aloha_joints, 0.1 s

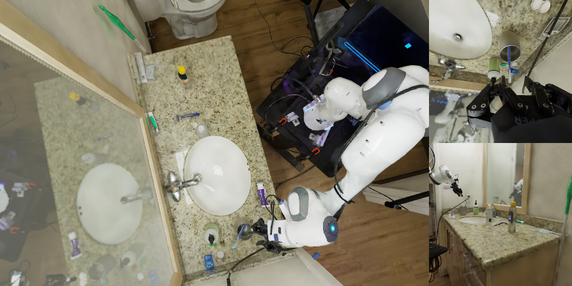R joints 9 7 -2 -120 -32 159 45, 686 81 232, 58 -12 -81, 22 98 1, 50. Camera 587 -242 1128, -7 -7 -100, -69 73 0
[0.166, 0.124, -0.036, -2.102, -0.552, 2.770, 0.793, 0.57]

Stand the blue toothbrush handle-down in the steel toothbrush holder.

[0.165, 0.131, -0.036, -2.095, -0.552, 2.772, 0.795, 0.57]
